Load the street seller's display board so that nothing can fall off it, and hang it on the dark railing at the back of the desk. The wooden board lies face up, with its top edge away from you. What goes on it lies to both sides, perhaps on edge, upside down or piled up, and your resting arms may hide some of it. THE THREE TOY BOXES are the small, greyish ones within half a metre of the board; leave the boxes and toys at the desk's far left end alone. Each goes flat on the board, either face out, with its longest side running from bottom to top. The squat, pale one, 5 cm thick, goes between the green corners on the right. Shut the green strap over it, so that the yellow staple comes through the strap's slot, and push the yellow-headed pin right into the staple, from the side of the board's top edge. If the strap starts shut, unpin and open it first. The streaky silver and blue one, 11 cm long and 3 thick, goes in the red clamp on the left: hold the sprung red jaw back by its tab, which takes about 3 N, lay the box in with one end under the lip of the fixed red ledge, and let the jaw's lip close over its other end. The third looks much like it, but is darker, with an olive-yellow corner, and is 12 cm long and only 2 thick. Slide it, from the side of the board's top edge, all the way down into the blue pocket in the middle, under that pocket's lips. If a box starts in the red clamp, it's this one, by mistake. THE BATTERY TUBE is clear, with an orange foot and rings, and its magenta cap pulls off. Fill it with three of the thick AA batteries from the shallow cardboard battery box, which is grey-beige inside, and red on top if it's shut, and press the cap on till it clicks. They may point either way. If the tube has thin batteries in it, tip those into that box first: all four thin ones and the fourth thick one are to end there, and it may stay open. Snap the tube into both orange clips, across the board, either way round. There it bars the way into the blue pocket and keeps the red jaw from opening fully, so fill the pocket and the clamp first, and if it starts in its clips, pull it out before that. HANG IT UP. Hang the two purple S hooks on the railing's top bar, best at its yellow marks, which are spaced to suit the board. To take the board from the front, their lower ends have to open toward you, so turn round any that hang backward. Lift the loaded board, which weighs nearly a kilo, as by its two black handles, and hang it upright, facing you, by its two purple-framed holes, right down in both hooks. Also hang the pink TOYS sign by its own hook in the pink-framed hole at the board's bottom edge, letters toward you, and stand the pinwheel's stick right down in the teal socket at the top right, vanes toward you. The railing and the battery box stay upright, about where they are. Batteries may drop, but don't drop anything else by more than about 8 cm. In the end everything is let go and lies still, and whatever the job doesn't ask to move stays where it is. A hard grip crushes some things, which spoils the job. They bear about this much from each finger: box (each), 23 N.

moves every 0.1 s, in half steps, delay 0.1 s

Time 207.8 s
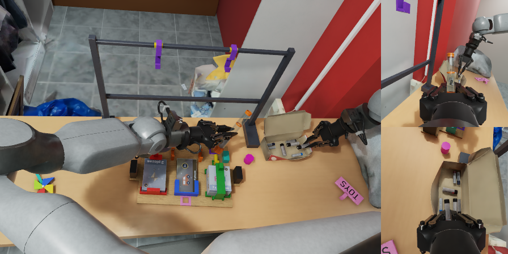C556 R632707378470595508473484595014e693607293 L561680369591527533539479410021e434611298

R501494504
R499494504
R499494504
R499496504
R500498502
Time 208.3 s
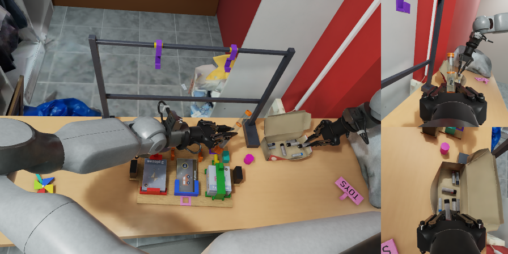C556 R632707379470595508473483595014e694607293 L561680369591527533539479410021e434611298

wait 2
R499500504502498498490e500500500
R497500506511492495490e501500494
R489502509519484491490e504502486
R479496509528478486490e507502481
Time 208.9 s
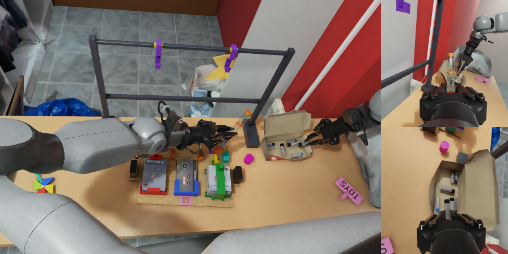C556 R632707381474595515467476591014e694607291 L561680369591527533539479410021e434611298

R462486511536470485490e507502477
R444474510542466488490e508502473
R428458508544462490490e508502471
R413442502546460490490e506502471
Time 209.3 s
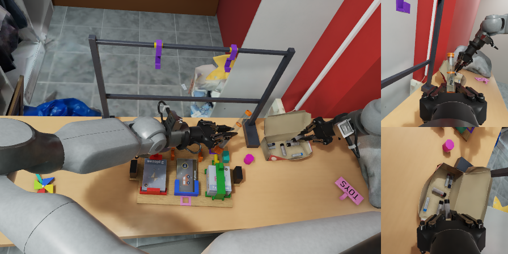C556 R622701385477589539444455570014e695607286 L561680369591527533539479410021e434611298

R402432494547462494490e506502471
R400430482542464500490e506502471
R411436475534468501490e506502475
R429448476526476500490e502502482
